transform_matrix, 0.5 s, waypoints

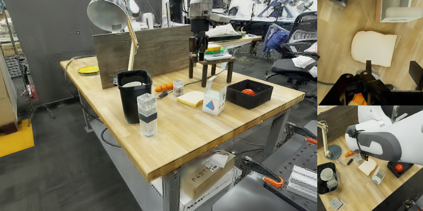R 589 -63 199, -11 8 -99, -32 94 11, 61. Camera 1 554 420, 73 -50 -46, -58 -82 -4
matrix: -0.940 -0.323 -0.109 0.589 -0.332 0.940 0.078 -0.063 0.077 0.109 -0.991 0.199; gripper: 0.061

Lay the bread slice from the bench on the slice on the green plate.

matrix: -0.916 -0.354 -0.190 0.617 -0.381 0.915 0.133 -0.107 0.127 0.194 -0.973 0.061; gripper: 0.062
